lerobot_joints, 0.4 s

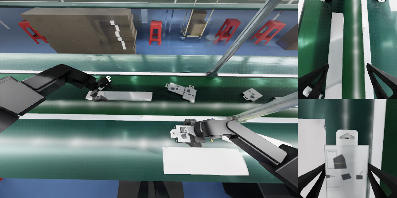R joints 5 48 31 -113 -25 50 55, 294 -198 56, 1 34 -94, 100 -1 1, 94. L joints 47 -52 -59 72 32 -71 -17, 522 277 138, 0 -58 -82, -100 -1 0, 98. Torso joints 39. Base. Camera 219 23 590, 51 0 -86, 0 -100 0
{"right_j1.pos": 5.0, "right_j2.pos": 48.3, "right_j3.pos": 31.3, "right_j4.pos": -113.2, "right_j5.pos": -24.7, "right_j6.pos": 50.1, "right_j7.pos": 55.0, "right_grip.pos": 94, "left_j1.pos": 47.3, "left_j2.pos": -52.4, "left_j3.pos": -58.8, "left_j4.pos": 72.2, "left_j5.pos": 31.9, "left_j6.pos": -70.8, "left_j7.pos": -17.2, "left_grip.pos": 98, "t1.pos": 39.0, "forward.pos": 0.0, "left.pos": 0.0, "turn_left.pos": 0.0}

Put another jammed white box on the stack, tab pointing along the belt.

{"right_j1.pos": 5.0, "right_j2.pos": 48.3, "right_j3.pos": 31.3, "right_j4.pos": -112.7, "right_j5.pos": -23.9, "right_j6.pos": 50.3, "right_j7.pos": 53.8, "right_grip.pos": 100, "left_j1.pos": 47.3, "left_j2.pos": -52.4, "left_j3.pos": -58.8, "left_j4.pos": 72.2, "left_j5.pos": 31.9, "left_j6.pos": -70.8, "left_j7.pos": -17.2, "left_grip.pos": 100, "t1.pos": 39.0, "forward.pos": 0.0, "left.pos": 0.0, "turn_left.pos": 0.0}
